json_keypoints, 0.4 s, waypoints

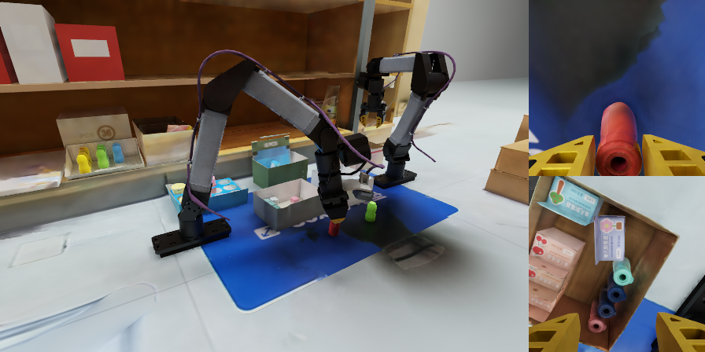R 191 -454 187, 6 -12 -99, -88 -48 1, 42. L -159 49 59, -11 -20 -97, -86 50 0, 25. Camera -624 524 449, 81 -44 -39, -48 -88 0
{"right": {"points": [184.1, -439.9, 306.2, 218.0, -438.8, 186.9, 163.3, -468.8, 187.4]}, "left": {"points": [-145.1, 73.3, 175.3, -177.9, 60.0, 58.5, -139.5, 37.7, 58.7]}}

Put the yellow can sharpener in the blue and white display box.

{"right": {"points": [184.3, -439.9, 306.2, 218.1, -438.7, 186.9, 163.2, -468.8, 187.4]}, "left": {"points": [-143.6, 75.5, 191.8, -187.6, 70.4, 75.0, -126.8, 35.7, 74.5]}}
